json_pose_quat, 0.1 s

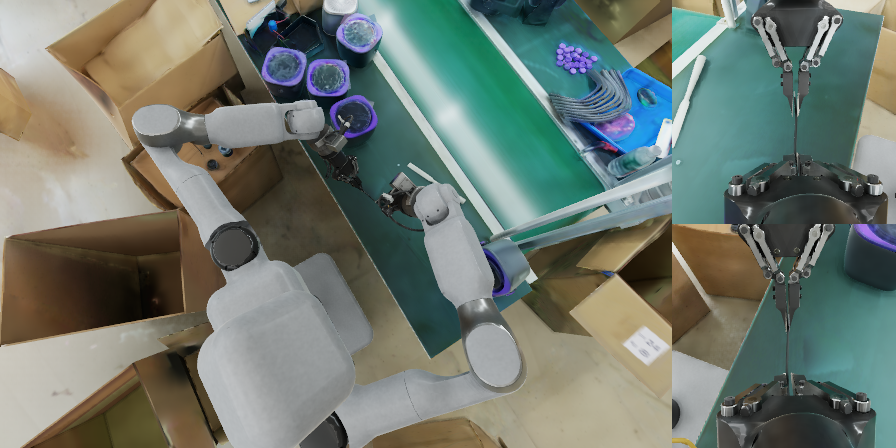R 401 199 99, -17 42 -89, 93 38 0, 6. L 378 260 97, 26 -62 -74, -92 -38 -1, 2. Camera 134 -4 1133, 11 19 -97, 87 -50 0
{"right": {"position": [0.401, 0.199, 0.099], "rotation": [0.194, -0.544, -0.806, -0.129], "gripper": 0.006}, "left": {"position": [0.378, 0.260, 0.097], "rotation": [0.197, 0.775, -0.520, 0.301], "gripper": 0.002}}

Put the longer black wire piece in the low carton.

{"right": {"gripper": 0.024}, "left": {"position": [0.377, 0.259, 0.097], "rotation": [0.197, 0.774, -0.521, 0.300], "gripper": 0.000}}
